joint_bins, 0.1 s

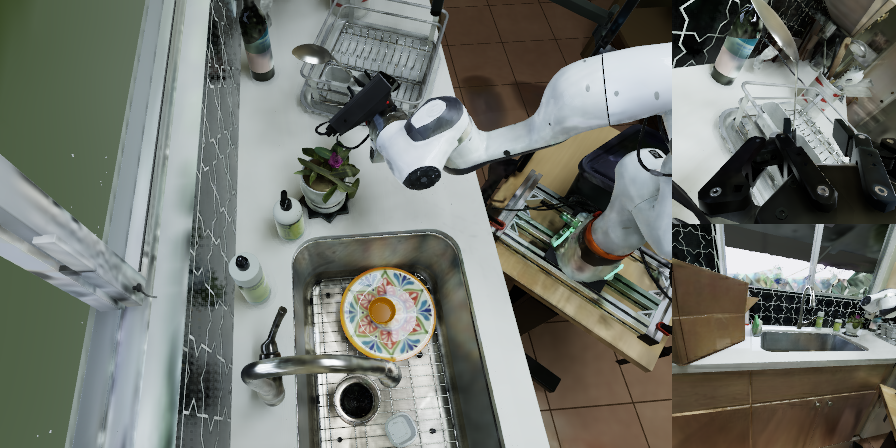R joints -42 9 -18 -115 -91 123 -95, 184 -679 468, -51 -83 -22, -76 32 57, 48. Camera 796 -246 1219, -35 -29 -89, -64 77 0

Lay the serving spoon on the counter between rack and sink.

128 128 128 128 128 128 128 140
